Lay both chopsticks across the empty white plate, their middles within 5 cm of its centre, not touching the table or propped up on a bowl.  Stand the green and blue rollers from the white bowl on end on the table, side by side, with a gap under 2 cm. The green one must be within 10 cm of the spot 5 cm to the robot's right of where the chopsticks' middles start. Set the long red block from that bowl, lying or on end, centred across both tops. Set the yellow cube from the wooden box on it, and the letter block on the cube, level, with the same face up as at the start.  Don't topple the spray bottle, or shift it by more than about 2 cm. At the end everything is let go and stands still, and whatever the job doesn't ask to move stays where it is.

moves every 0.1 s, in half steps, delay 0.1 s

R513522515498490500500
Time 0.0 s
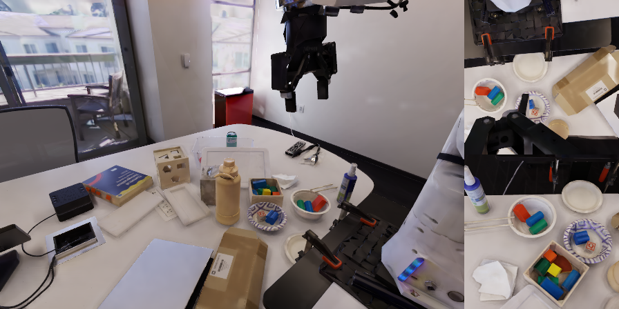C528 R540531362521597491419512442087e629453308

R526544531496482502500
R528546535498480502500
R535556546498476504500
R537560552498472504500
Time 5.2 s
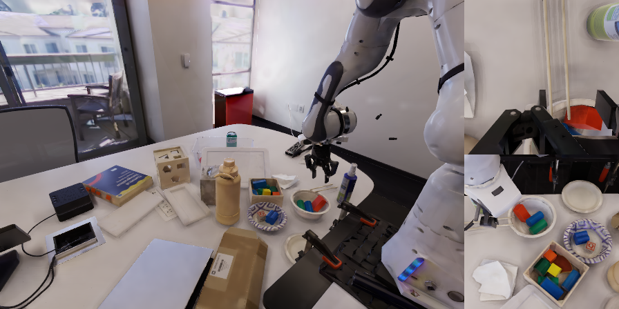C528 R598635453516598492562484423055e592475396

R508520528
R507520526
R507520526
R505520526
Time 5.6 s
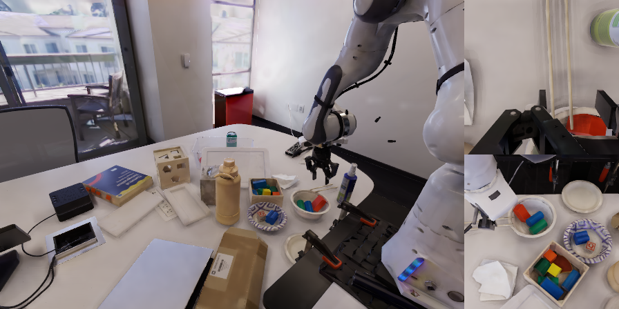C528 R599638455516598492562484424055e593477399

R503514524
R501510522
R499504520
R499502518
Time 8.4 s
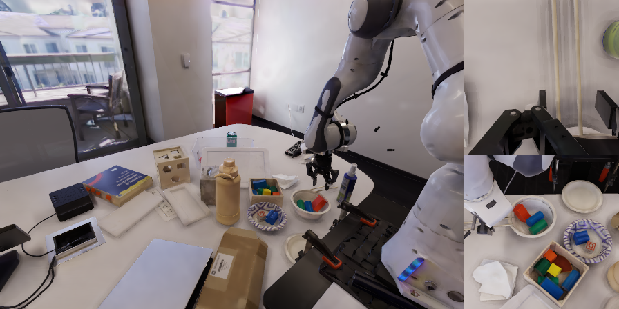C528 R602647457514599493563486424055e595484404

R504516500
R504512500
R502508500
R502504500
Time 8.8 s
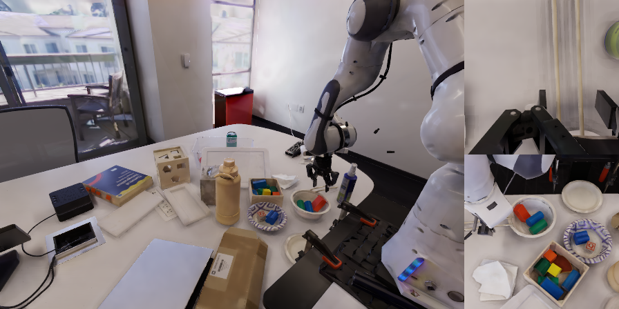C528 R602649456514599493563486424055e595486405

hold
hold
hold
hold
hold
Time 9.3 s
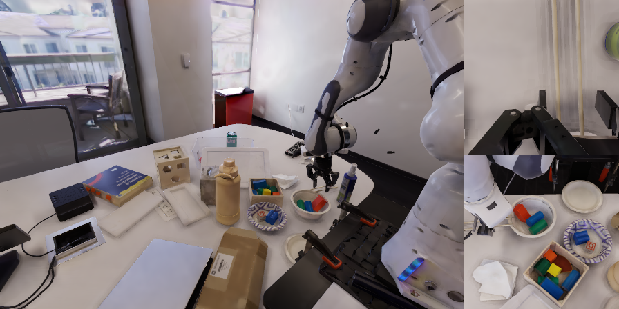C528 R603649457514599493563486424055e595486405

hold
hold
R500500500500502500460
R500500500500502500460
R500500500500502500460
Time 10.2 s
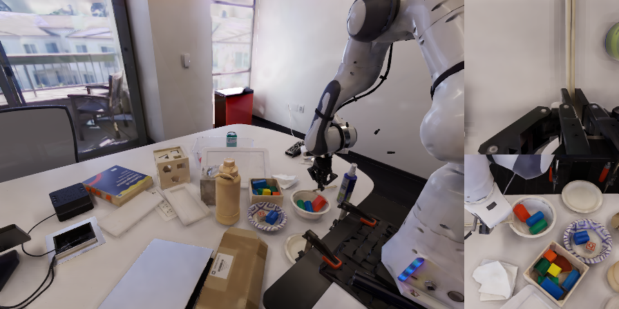C528 R603649457514599493563486424009e595486405

R500500500500500498492
R498492500500502498492
R494484500500502498492
R490470497
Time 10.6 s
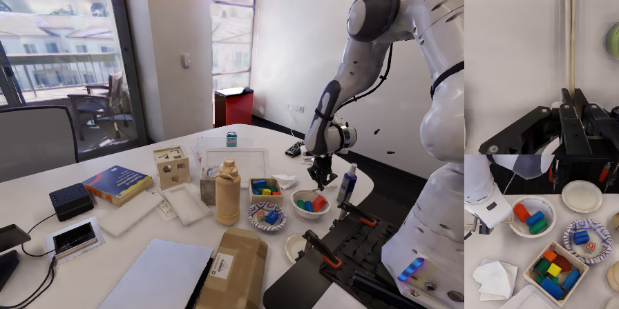C528 R603649457514599493563486423009e595486405

R486456495
R477436483500498496492
R472418469500498492492
R463402438499498490492
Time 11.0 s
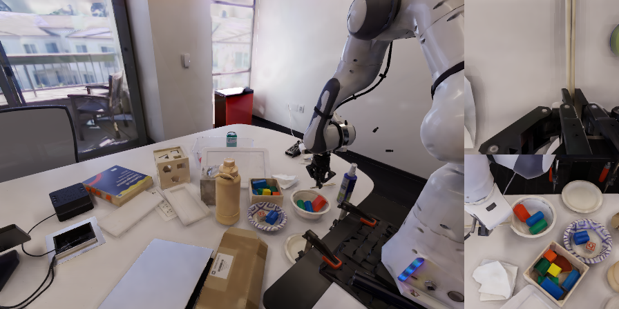C528 R600646458514599495563487423009e594484403

R459390412499500486492
R452386386499500486492
R449386369499500486492
R466412392499500490492
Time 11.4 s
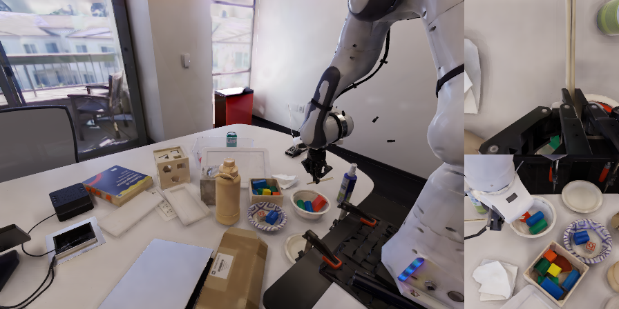C528 R593636451519598497563485424009e588475395

R474426395499502490492
R482440399499502490492
R482444399499502490492
R476450391499502490492
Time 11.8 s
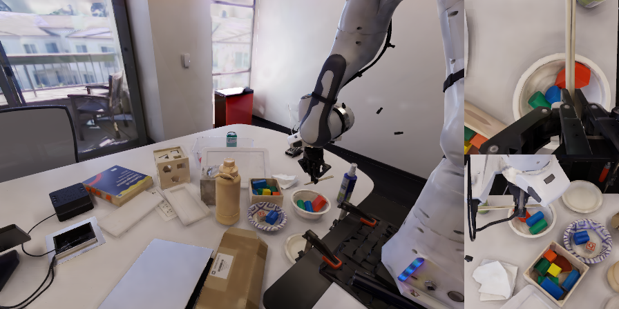C528 R586628439523597498563484424009e583466384

R472452387500502492492
R472456387500502492492
R474462387500502492492
R476466387500502492492
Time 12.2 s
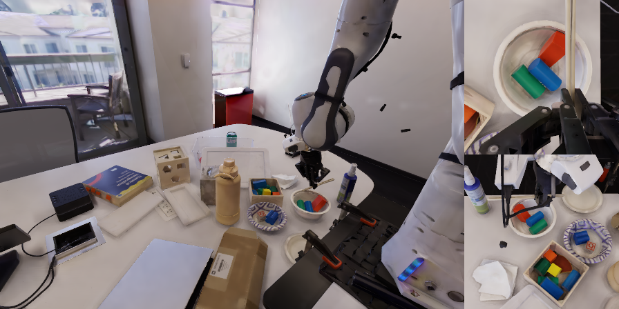C528 R580624426527596499562482424009e580461376

R478470389502502492492
R478478391502502492492
R478484391501502490492
R480490395501502490492
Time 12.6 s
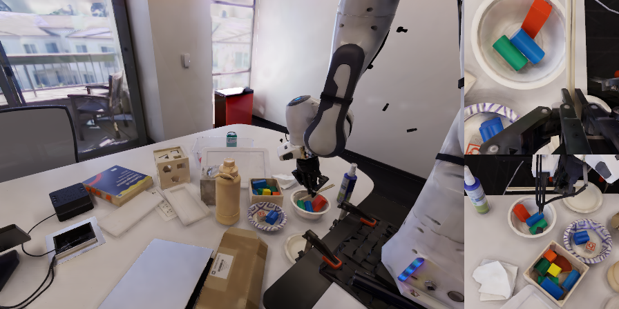C528 R574623412530595500562480424009e578458369

R480498399501502490492
R481506401501502490492
R481512405501502490492
R479528413501500490492
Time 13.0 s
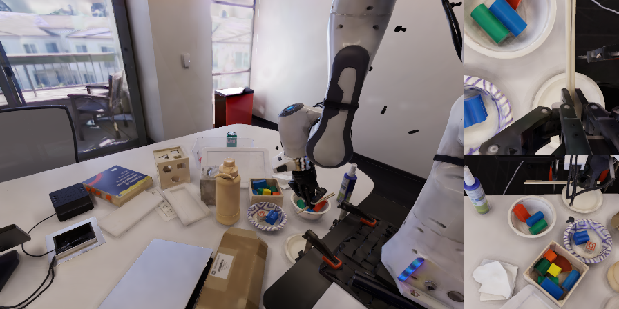C528 R569625398534594501561479424009e574458364

R476544423501500488492
R476552433501500488492
R473570453503502490492
R470582472503502490492
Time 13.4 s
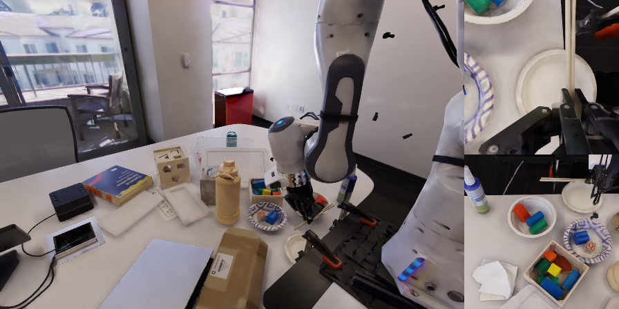C528 R565630387538593502561477424009e566462362

R471588484503502490492
R480570493502502492492
R488566501502502494492
R494558506
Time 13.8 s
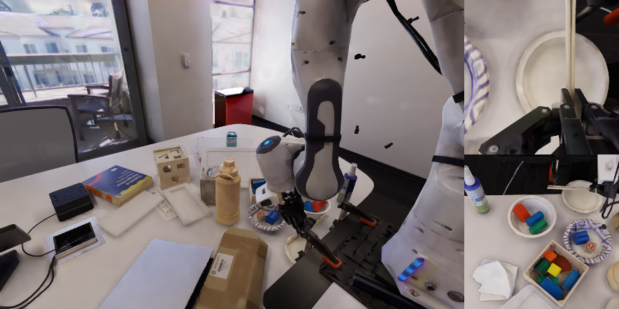C528 R561640383541591503560475424009e555471363

R498550508
R498544506
R500532504
R502526500
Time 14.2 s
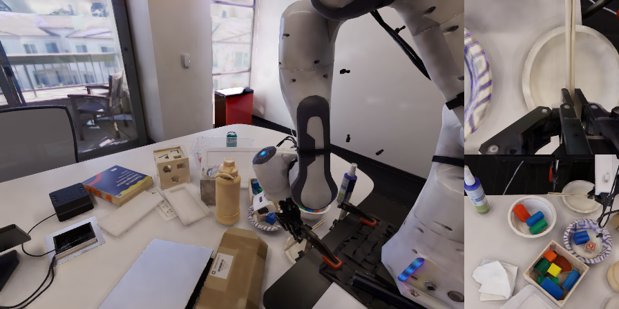C528 R560647384542591503560475424009e549477365

R506520498
R508518496
R510518495
R510518495
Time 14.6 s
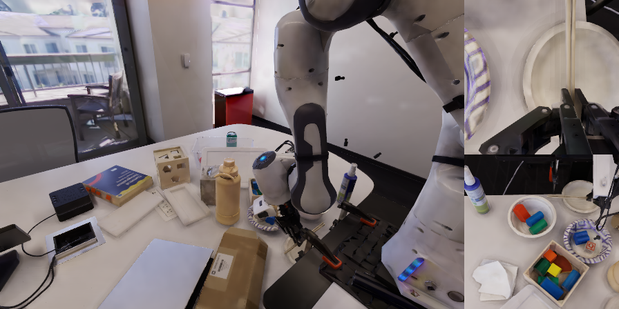C528 R560651384542591503560475424009e547481366

R510518497
R508512500
R506506502
R504502502
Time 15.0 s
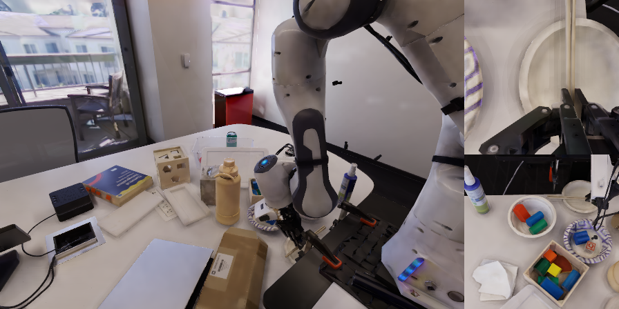C528 R562653383542591502560474424009e545483366

R502498504
R502496504
R502496504
R504498504
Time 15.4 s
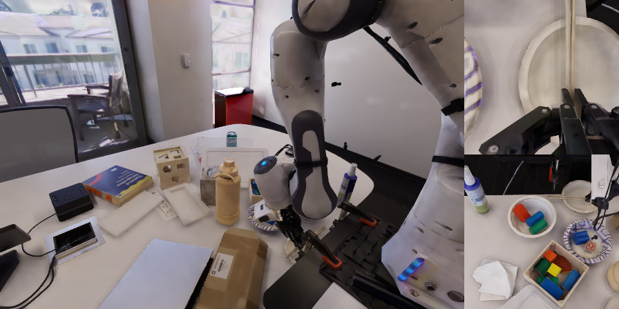C528 R561653383542591503559475424009e545484366

R504498502
R506498500
R504498500
hold
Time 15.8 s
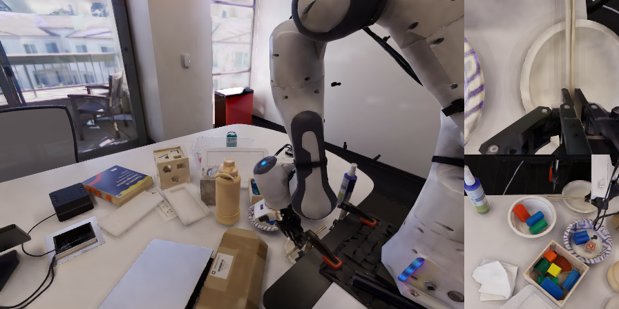C528 R562653383542591503559475423009e544484365

hold
hold
R502498498500500500519
R502498498500500500519
R500498498500500500518
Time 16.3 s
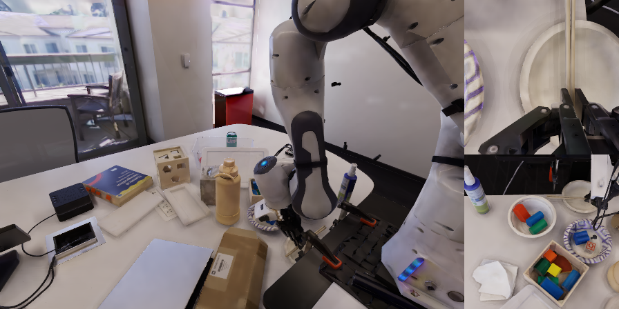C528 R562653383542590503559475423014e544484365

R500498498500500500508
R498486500
R498474502
R499456512
R501438522
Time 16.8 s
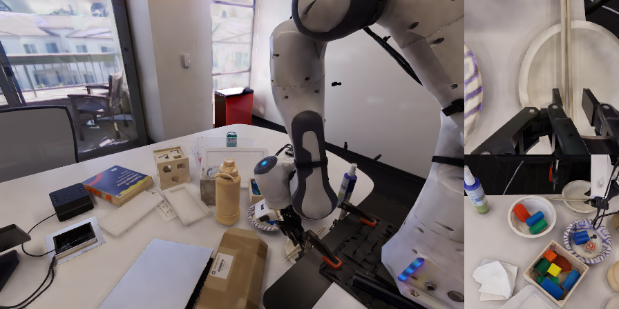C528 R562653383542591503559475423028e545483365

R508424540502512506500
R517414551503522512500
R524414565503534518500
R530418572503540522500
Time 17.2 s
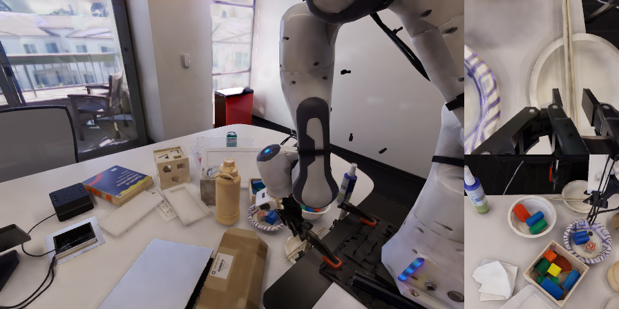C528 R562646389539592503554480419028e551477366

R528424579503542526500
R526432581504542528500
R517450555503528522500
R515456555503528522500
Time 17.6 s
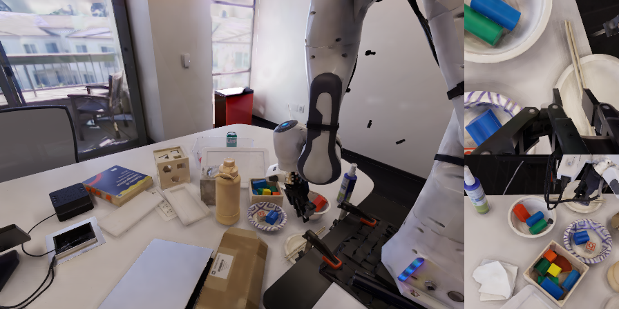C528 R567637401529596499537487408028e564468372

R511460557503530522500
R504468544503524518500
R511470557503526520540
R514470569505530522540
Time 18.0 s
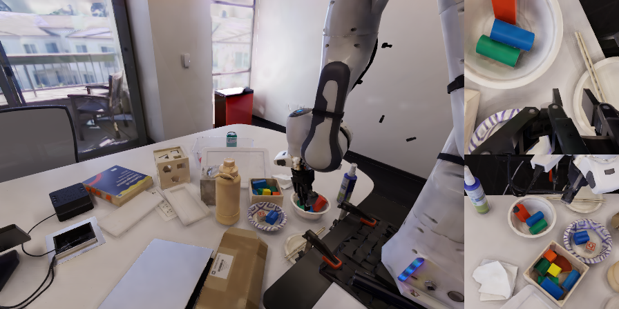C528 R569633410520598497524493403029e574465377

R511476557503524518540
R518478569505526520539
R518482579505528520529
R512488567505522518519
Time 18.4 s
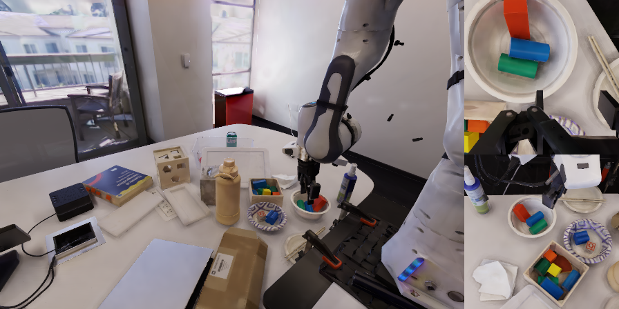C528 R573631418511599497509496400065e583463381

R518500575505522516510
R522512579505520516500
R516516565503514512500
R517538549500508508500
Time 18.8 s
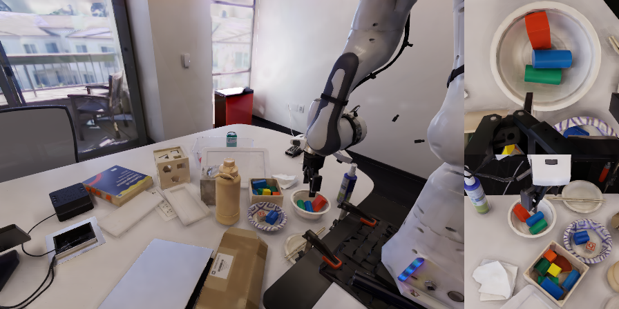C528 R577630427503600499496500400080e591464385

R514552533
R507560524
R501554520
R501548514
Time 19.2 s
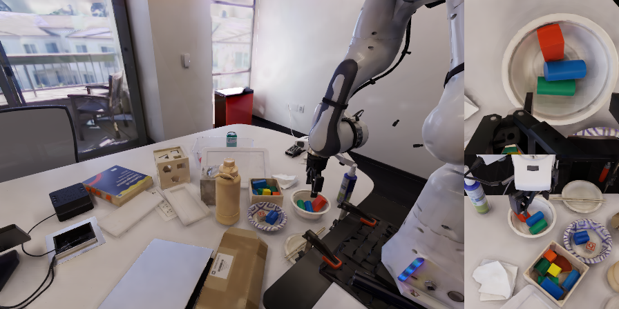C528 R581634431502600499492500400080e594468391

R501540512
R500534508
R502530508
R504528508
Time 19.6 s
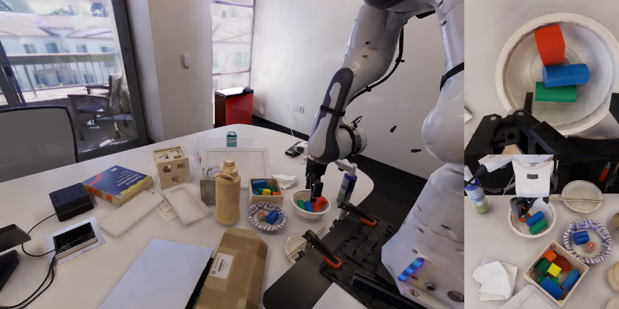C528 R581639430501600499492499400080e593472395

R504528508
R504526508
R502524508
R501518510
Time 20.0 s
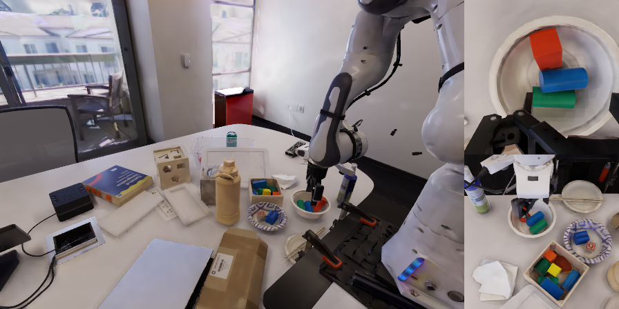C528 R581642429501600499492499400080e593474396

R501514514
R499510514
R499508516
R499508514
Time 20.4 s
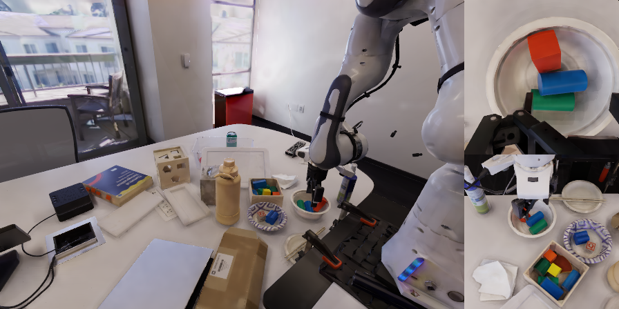C528 R582643429501600499492499400080e592475397

R499508514
R499508512
R500506508
R500504504
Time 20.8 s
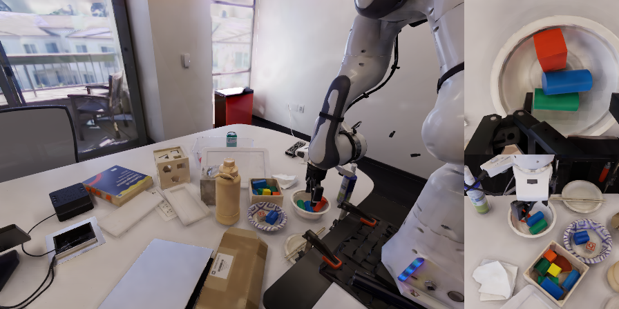C528 R581644430501600499493499400080e592476398

hold
hold
hold
hold
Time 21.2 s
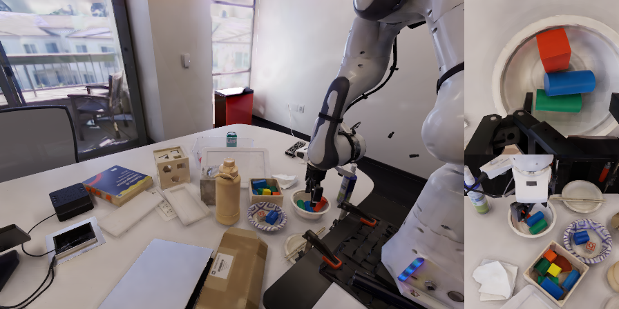C528 R582644431501600499494499400080e592477398

hold
hold
hold
hold
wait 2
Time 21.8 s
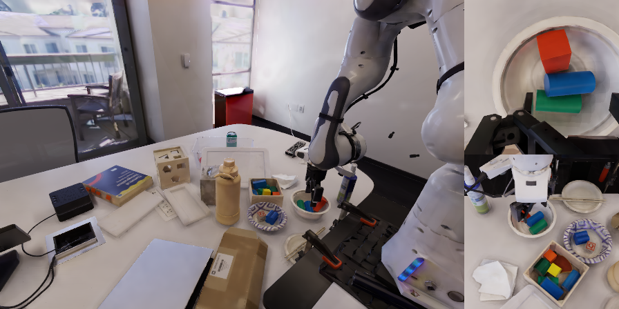C528 R582644431501600499494499400080e593477399

R502508500
R504520502
R504530502
R502538504
R500534504
R500534506
R500532506
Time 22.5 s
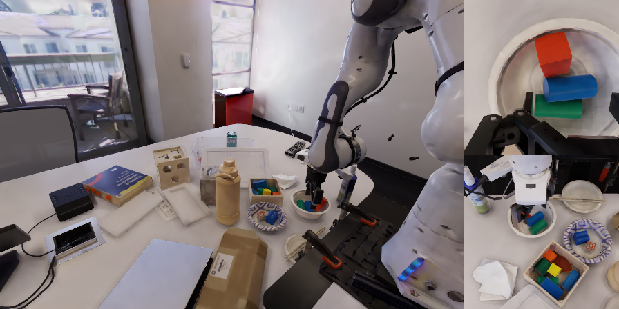C528 R582648430500600499494499400080e592480400

R500526506
R500526506
R502526506
R502522506
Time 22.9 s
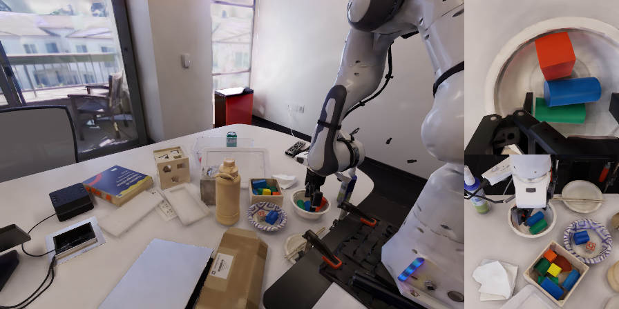C528 R582650431500600499494499400080e592482402

R502522504
R502522502
R504518502
R504516500
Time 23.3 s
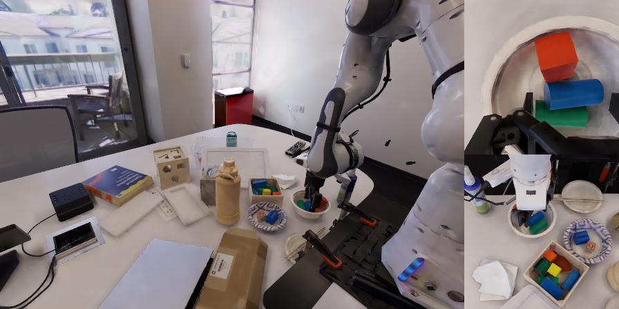C528 R582652430500600499494499400080e592484403

R504512502
R504510504
R504508504
R504508504
R502508504
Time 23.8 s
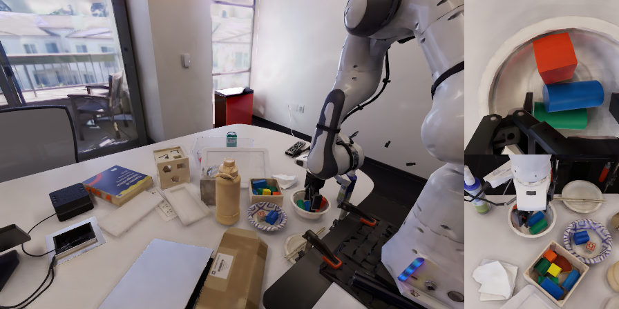C528 R582653430500600499494499400080e592485404

R502506502
R500504502
hold
hold
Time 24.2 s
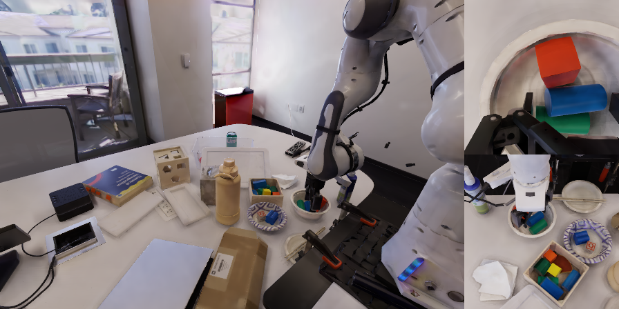C528 R583654431500600499494499400080e591486404

hold
hold
hold
hold
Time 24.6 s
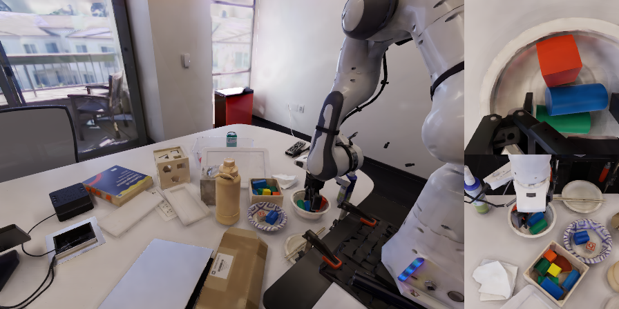C528 R582654431501600499494499400080e591486404

hold
R500498498500502500460
R500498498500500500460
R500498498500500500460
R500498498500500500460
